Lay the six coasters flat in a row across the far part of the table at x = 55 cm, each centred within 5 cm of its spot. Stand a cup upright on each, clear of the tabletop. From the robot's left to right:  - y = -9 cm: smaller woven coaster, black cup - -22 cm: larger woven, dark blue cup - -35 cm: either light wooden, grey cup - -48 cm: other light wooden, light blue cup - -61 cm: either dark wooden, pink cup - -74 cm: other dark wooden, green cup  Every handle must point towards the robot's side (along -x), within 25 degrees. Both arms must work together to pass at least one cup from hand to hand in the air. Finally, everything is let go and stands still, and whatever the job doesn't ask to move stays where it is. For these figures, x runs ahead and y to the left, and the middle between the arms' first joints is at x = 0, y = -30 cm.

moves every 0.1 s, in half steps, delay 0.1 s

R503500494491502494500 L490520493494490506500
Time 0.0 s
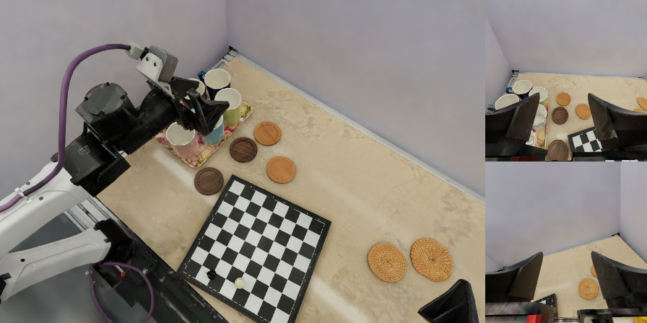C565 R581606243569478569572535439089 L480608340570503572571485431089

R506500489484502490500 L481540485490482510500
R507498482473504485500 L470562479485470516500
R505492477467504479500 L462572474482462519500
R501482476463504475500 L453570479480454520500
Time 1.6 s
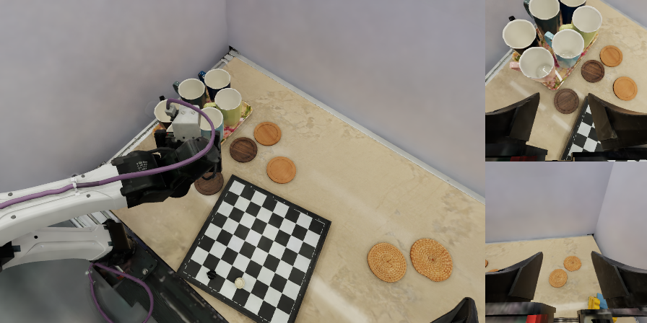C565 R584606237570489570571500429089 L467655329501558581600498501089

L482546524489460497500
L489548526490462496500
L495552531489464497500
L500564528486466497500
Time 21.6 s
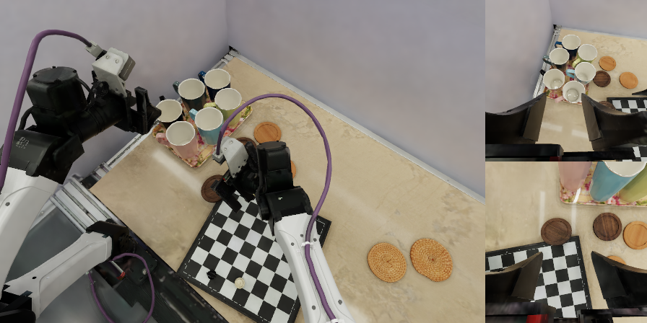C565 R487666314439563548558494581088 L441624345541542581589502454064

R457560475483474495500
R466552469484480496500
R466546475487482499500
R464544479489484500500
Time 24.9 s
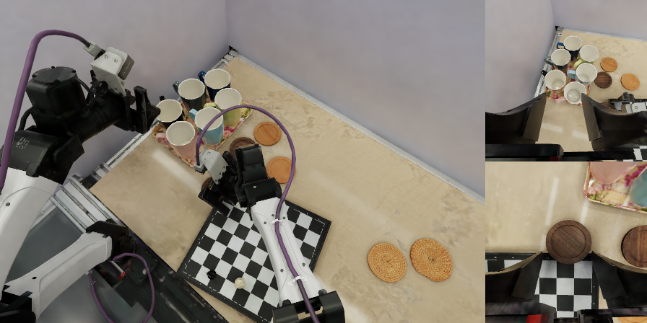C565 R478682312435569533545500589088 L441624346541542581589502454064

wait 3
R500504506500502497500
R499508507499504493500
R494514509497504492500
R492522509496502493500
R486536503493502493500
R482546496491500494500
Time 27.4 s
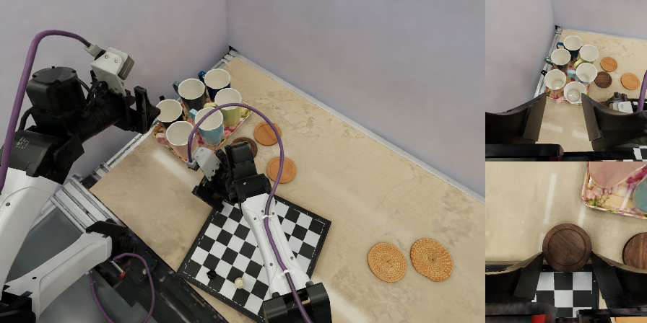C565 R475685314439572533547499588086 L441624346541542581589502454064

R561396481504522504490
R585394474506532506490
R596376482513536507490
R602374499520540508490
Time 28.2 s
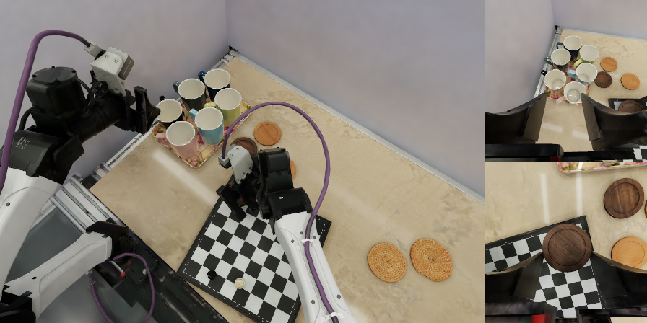C565 R497671305450574545570504571086 L441624346541542581589502454064

R590406496526538505490
R590408493526538505490
R595412492524538504490
R598412495524538504490
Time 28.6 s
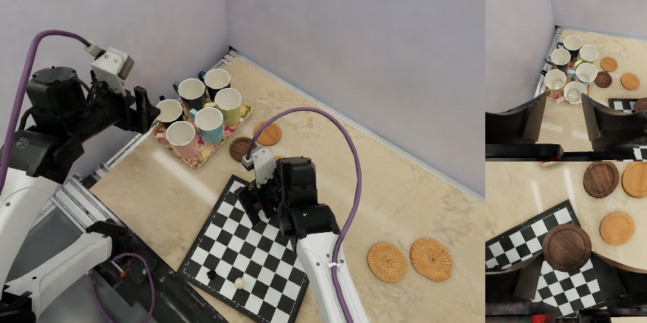C565 R508665301458572555582503558086 L441624346541542581589502454064

R595418492524536504490
R596422488523536503490
R596424485524538501490
R596426485524536501490
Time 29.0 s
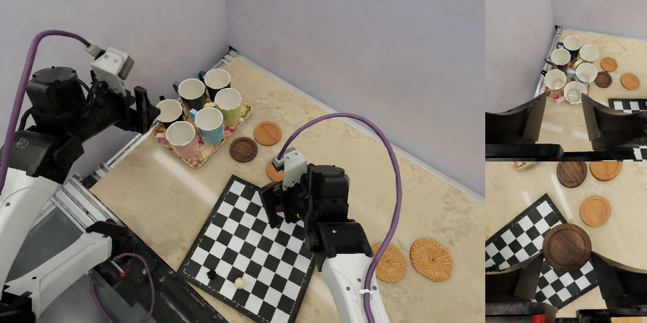C565 R522660299468570564591502542086 L441624346541542581589502454064

R597428483524538501490
R600430483524536498490
R602434482524536498490
R602438479524536498490
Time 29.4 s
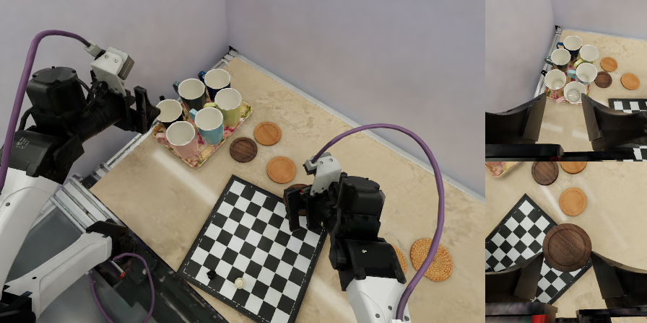C565 R535656295480568571597502525086 L441624346541542581589502454064

R602442479524536498490
R603444478524536495490
R573448488521526496490
R575450486523526494490
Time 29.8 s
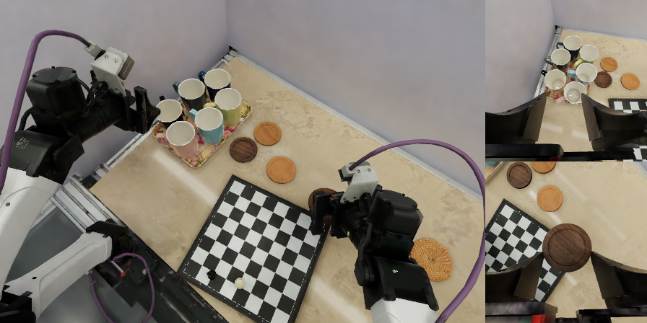C565 R549654291493566575600502508086 L441624346541542581589502454064

R579454485523528494490
R593458476523532494490
R578454484523526494490
R582456485524528493490
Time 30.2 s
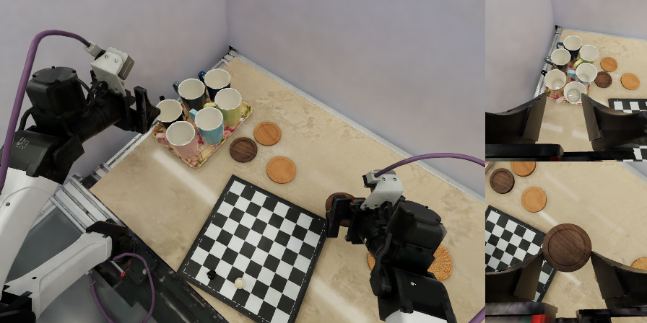C565 R560654287503565576600502494086 L441624346541542581589502454064

R580460484524528490490
R592466478524530490490
R576462482521524490490
R583462483522528488490
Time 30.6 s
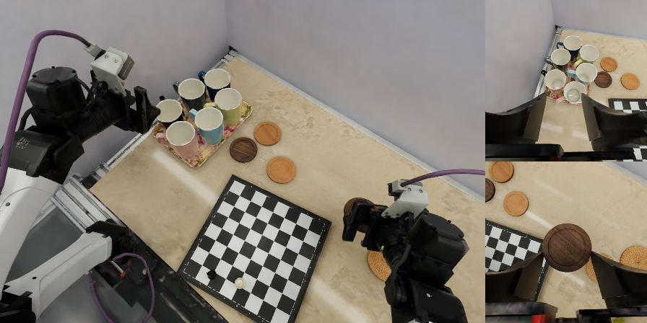C565 R570656284513563576598502482086 L441624346541542581589502454064

R583464483524528487490
R592472478524532487490
R575468484522526488490
R583466483524528487490
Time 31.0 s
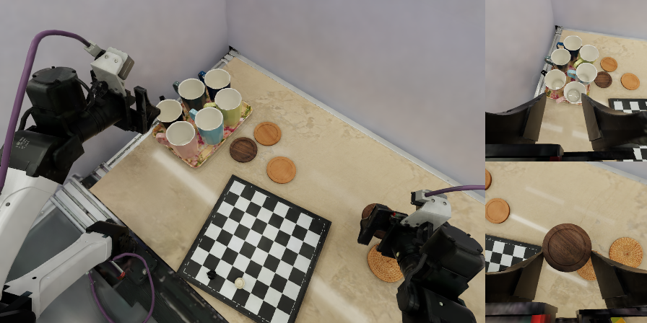C565 R580658281524561575595501469086 L441624346541542581589502454064

R585470485522528486490
R593480479521532487490
R603490475520536486490
R609500472518540487490
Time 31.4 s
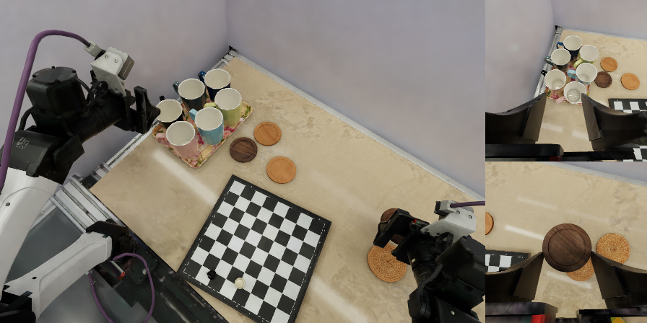C565 R591658278535557574590501457086 L441624346541542581589502454064

R606510475515538487490
R603516475514538489490
R604512473514540486490
R603508472515540484490
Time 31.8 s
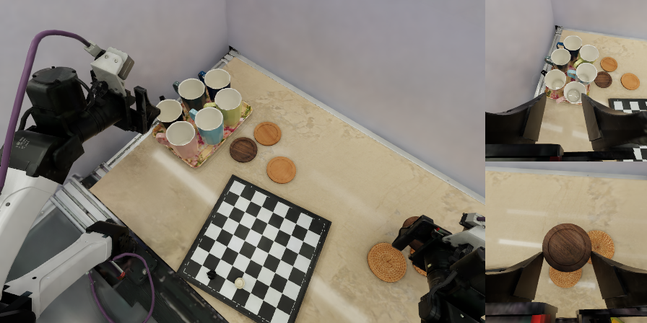C565 R604664274549555568581500441086 L441624346541542581589502454064

R604508470515540484490
R606510469515540484490
R604510468514540483490
R603510469514540483490
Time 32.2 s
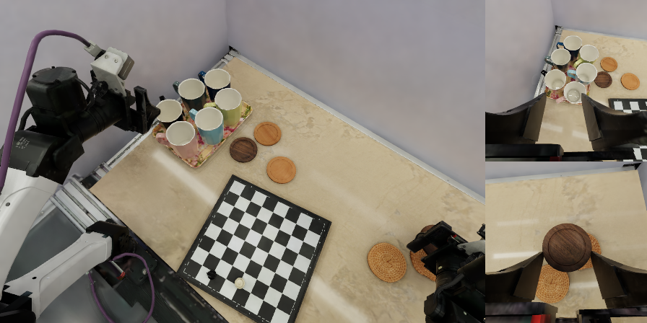C565 R617671270561553559569500428086 L441624346541542581589502454064

R604506470515540481490
R606500472514540480490
R610494473515542479490
R607482479517540477490
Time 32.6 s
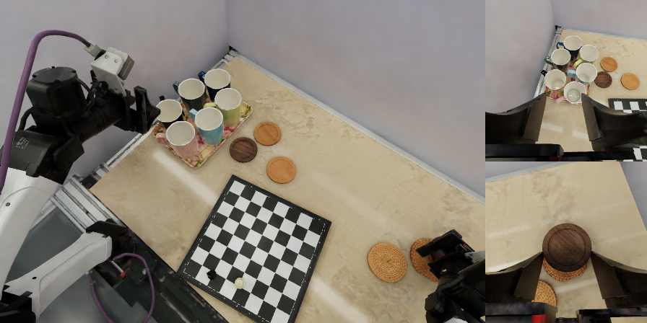C565 R628681265570554547556498417086 L441624346541542581589502454064

R599474482517536477490
R586472483515530479490
R571466485514524480490
R561466489514520480490
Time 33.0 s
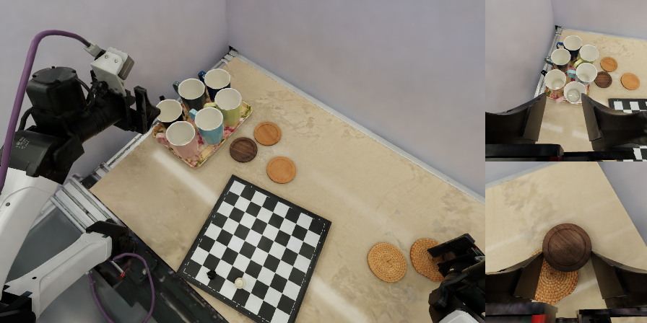C565 R637686263577551538545498411086 L441624346541542581589502454064

R554468491513516481490
R549470492513514481490
R548470491511514483490
R545468491510514482490
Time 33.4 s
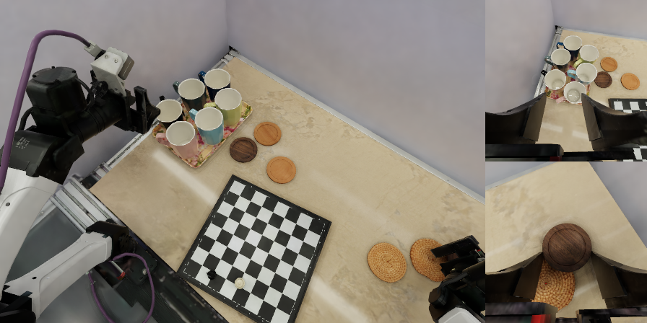C565 R640688262580549535541498409086 L441624346541542581589502454064

R545468491508514483490
R542474491507512484490
R539476488508512486490
R534476488507510487490
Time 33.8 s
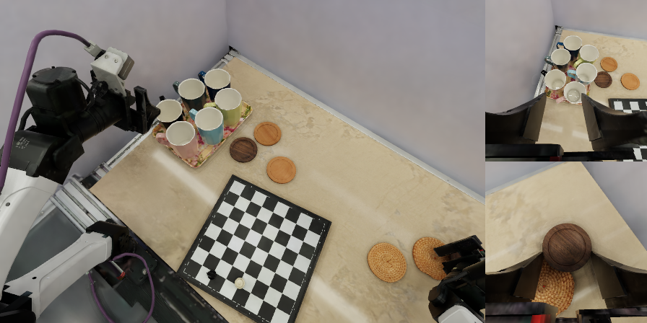C565 R643688263582547534539499408086 L441624346541542581589502454064

R528476486506510489490
R525476486504508490490
R525476486504508490490
R525474486504508490490
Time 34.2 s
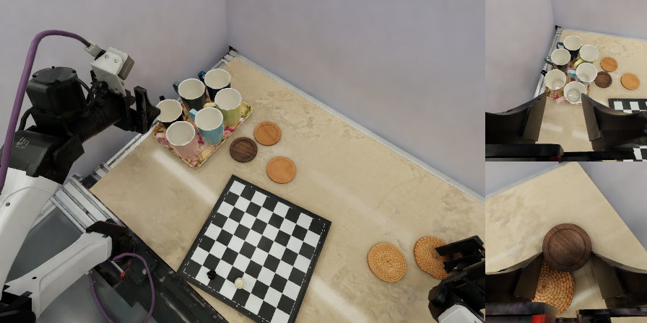C565 R643688263583546533537500407086 L441624346541542581589502454064

R522476488504506490490
R517476494503504491490
R509480503503500491490
R503484506
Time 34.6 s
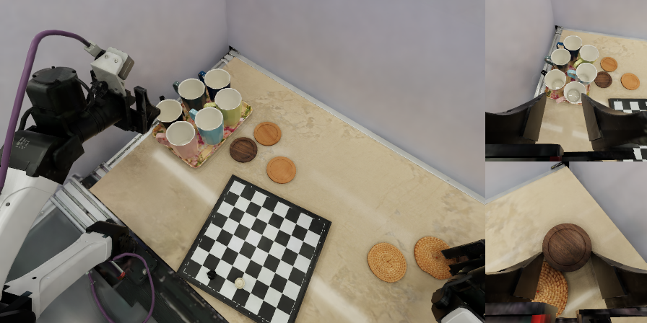C565 R646686260585543530534499406086 L441624346541542581589502454064

R501488504
R500494503
hold
hold
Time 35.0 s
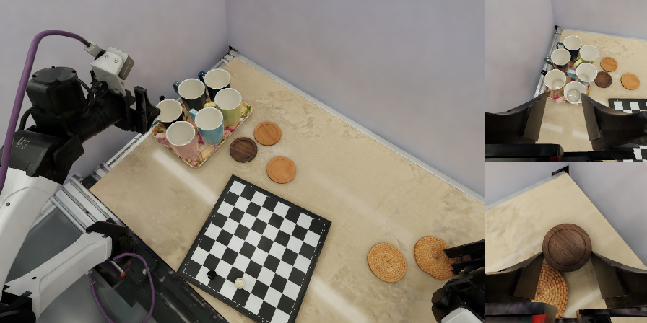C565 R647685261586541531534500406086 L441624346541542581589502454064

hold
R507508504
R514516508
R514526508
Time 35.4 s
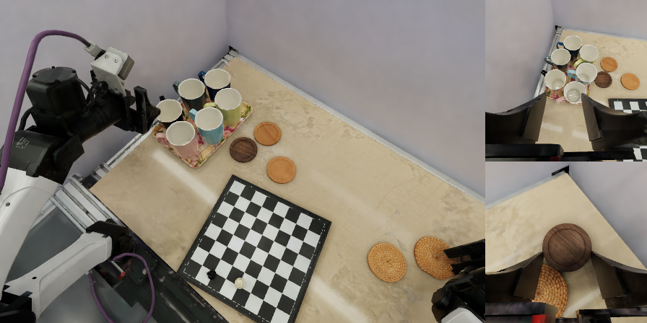C565 R647685261586541531534499406086 L441624346541542581589502454064

R511540508
R503538506
R501526504
R501512504500500503514
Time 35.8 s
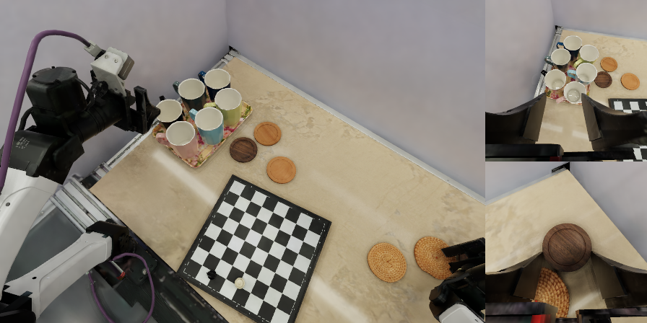C565 R648689262586541531534499406086 L441624346541542581589502454064

R501508504
R501508504
R500510503
R499514501
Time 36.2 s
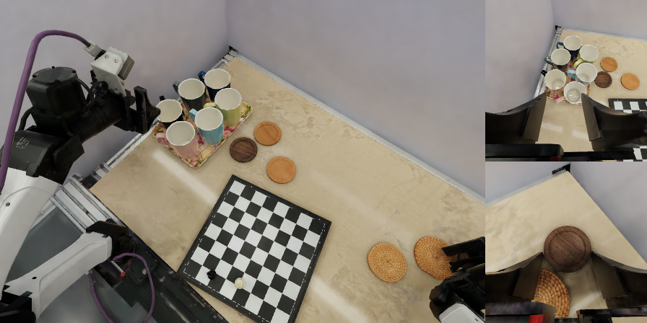C565 R649688262586540531534499406087 L441624346541542581589502454064

R497516500
R480490492
R463460486
R432428478500496503500
